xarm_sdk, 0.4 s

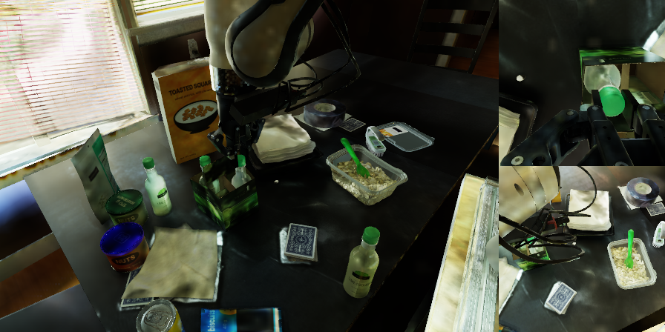R 552 88 166, 1 1 -100, 28 96 1, 25. Camera 203 501 549, 49 -63 -60, -81 -58 -5
arm.set_servo_cartesian([551.7, 87.9, 166.4, 179.6, 0.4, 164.0])
arm.set_gripper_position(241)

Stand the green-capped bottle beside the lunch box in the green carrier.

arm.set_servo_cartesian([552.5, 88.4, 162.3, 179.6, 0.4, 163.4])
arm.set_gripper_position(411)
